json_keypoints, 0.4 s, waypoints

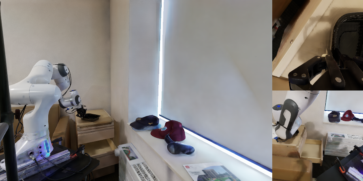R 641 371 25, 35 0 -94, 94 1 35, 10. Camera -377 -814 531, 88 45 -13, 46 -89 1
{"arm": {"points": [599.8, 371.3, 137.5, 627.1, 371.0, 19.6, 655.5, 371.2, 30.1]}}

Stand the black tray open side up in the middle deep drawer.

{"arm": {"points": [591.7, 355.2, 168.5, 623.4, 355.3, 52.4, 642.2, 355.4, 59.2]}}
